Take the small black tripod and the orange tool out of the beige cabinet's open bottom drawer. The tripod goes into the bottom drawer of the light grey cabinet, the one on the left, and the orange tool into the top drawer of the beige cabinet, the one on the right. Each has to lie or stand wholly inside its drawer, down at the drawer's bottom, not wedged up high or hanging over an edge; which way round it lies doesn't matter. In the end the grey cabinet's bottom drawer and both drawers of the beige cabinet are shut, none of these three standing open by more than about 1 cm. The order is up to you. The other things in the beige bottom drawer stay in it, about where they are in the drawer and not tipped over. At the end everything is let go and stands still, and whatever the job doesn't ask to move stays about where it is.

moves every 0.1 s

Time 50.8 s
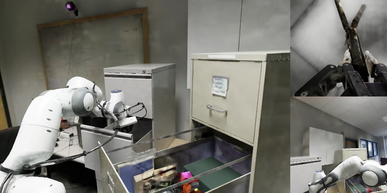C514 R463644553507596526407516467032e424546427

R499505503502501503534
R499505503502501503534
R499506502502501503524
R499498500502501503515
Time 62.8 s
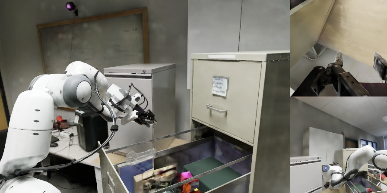C514 R511611524570570517434554553059e429530407

R515480468492495493500
R515478467492495492500
R516477466492495491500
R519475462491494490500
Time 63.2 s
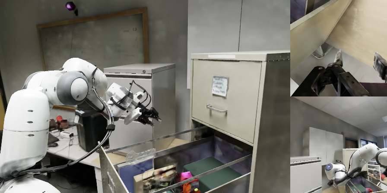C514 R517606516574566514437561547059e428527402

R514480470493495492500
R515479468492495492494
R516477467492495491494
R519475463491494489500
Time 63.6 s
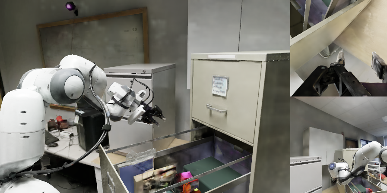C514 R524601507578561511440568542053e428524397

R514479471493495491500
R514479469493495491500
R515478469492495490500
R519476465491494489500
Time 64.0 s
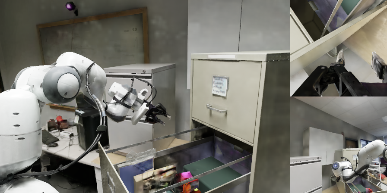C514 R530595498583555509445576536053e427522392

R513480472492495491500
R514479471492495491500
R515478470492495490500
R519476466491495488500
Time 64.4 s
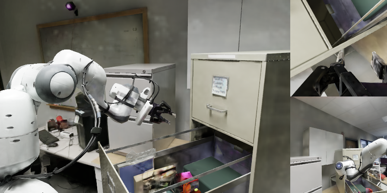C514 R536590490587549507452582530053e426521387

R513481473492495490500
R514480472492495490500
R515479471492495489500
R519476468491494488500
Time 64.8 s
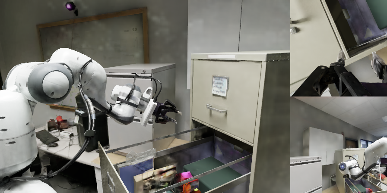C514 R543585481591541506459588524053e425519383

R513481475493495491500
R513481474493495491500
R514480474492494490500
R518477471491494488500
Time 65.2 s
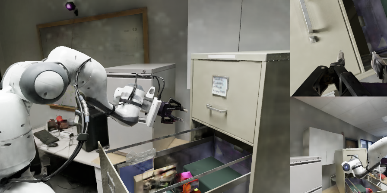C514 R549579472595532504468593516053e424518380

R513482477493494491500
R513482477494494491500
R514481477494493491500
R518479473493493490500
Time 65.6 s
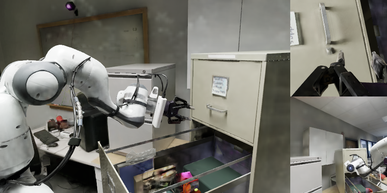C514 R556574464597523504477597509053e424518376

R512484479495494493500
R511485480495493493500
R508486484495493494500
R508486484495493494500
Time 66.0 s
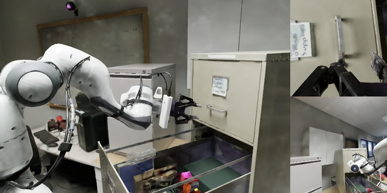C514 R562569456598516505483599503053e424517374

R507488485496494495500
R504490489496494496500
R502492492497494497500
R500493495497494497500
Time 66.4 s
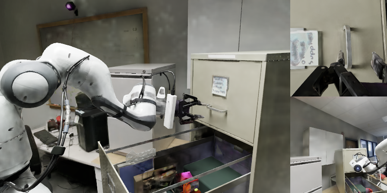C514 R565567452599513507487599499053e424517372

R499493496498494497500
R499494496498495498500
R499494496498495498500
R499494496498495498500
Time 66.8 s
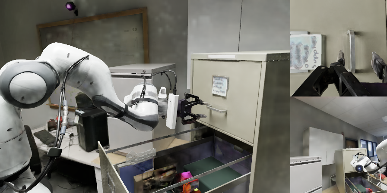C514 R566565449599511508489599498053e424517371

R499495497498495498500
R497496499498495499500
R496497501498495499500
R495498503499496500500
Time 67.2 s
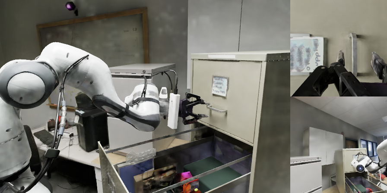C514 R567564448599510508490599497053e424517371

R495498503499496500500
R495498503499496500500
R495498503499496500500
R495498502499497500500
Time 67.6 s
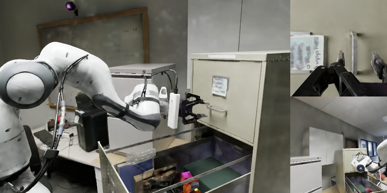C514 R567564449599510510490599496053e423517370

R496499501
R497500501
R498500501
hold
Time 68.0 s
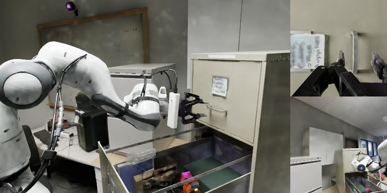C514 R566564449599510512490599495053e423517369

hold
hold
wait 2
R513502504
R525503507
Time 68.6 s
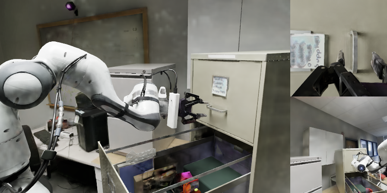C514 R566564449599510512490599495053e423517370

R531504511
R534505516
R530505516
R526505515
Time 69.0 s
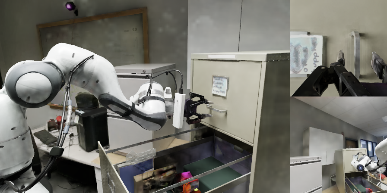C514 R572565450599510511490599496053e427518374

R519503512
R515502509
R511500507
R510500505
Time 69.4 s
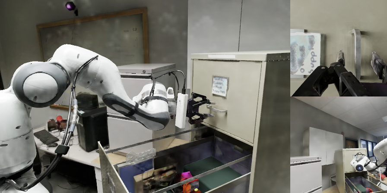C514 R575565452599510511490599496053e429519376

R509500505500499500460
R509501504500499500460
R507501504500499500460
R505501504500500500461
